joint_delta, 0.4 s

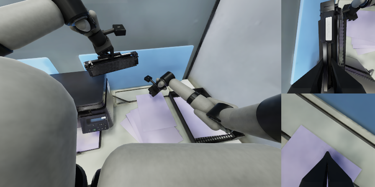R joints -27 12 -35 -86 8 61 -25, 594 -12 32, 33 37 -87, 73 -68 -1, 0. L joints -56 70 -30 -130 22 64 -55, 525 203 359, 42 -21 -88, -85 -42 -31, 18. Torso joints 609. Base. Camera 66 59 577, 69 0 -72, 0 -100 0

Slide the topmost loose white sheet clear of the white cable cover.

R499486500525491487498500 L500500500500500500500482 B500500500
